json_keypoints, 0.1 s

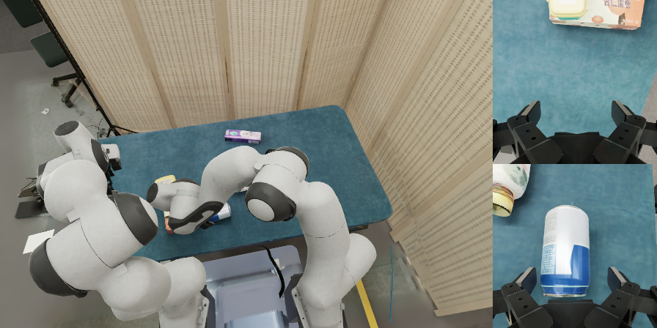R 331 145 54, 9 -48 -87, -97 -23 2, 85. L 409 491 238, -1 1 -100, -96 -27 0, 85. Camera -168 11 1176, 55 -3 -83, -9 -100 -2
{"right": {"points": [319.8, 202.7, 158.6, 382.1, 157.7, 52.5, 280.0, 133.3, 54.9]}, "left": {"points": [410.3, 490.1, 357.7, 359.1, 476.7, 238.0, 459.8, 505.2, 237.5]}}

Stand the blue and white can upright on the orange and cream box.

{"right": {"points": [323.6, 201.0, 148.9, 387.1, 155.5, 43.8, 285.1, 130.7, 45.4]}, "left": {"points": [410.2, 490.0, 357.7, 359.1, 476.6, 237.9, 459.8, 504.9, 237.5]}}
